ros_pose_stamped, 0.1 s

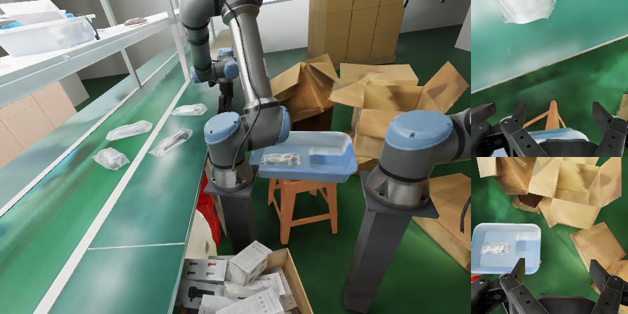R 371 -306 435, 50 2 -87, 1 -100 -1, 87. L 567 456 10, 1 18 -98, 100 -10 0, 88. Camera -568 -6 543, 75 30 -58, 27 -95 -14
right_pose: {position: {x: 0.3709, y: -0.3062, z: 0.4347}, orientation: {x: -0.966, y: -0.006, z: -0.257, w: 0.006}}
right_gripper: {position: 0.0874}
left_pose: {position: {x: 0.5668, y: 0.4556, z: 0.0103}, orientation: {x: -0.738, y: -0.669, z: -0.064, w: 0.061}}
left_gripper: {position: 0.0876}

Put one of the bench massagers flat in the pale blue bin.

left_pose: {position: {x: 0.5419, y: 0.5359, z: 0.0691}, orientation: {x: -0.746, y: -0.658, z: -0.070, w: 0.068}}
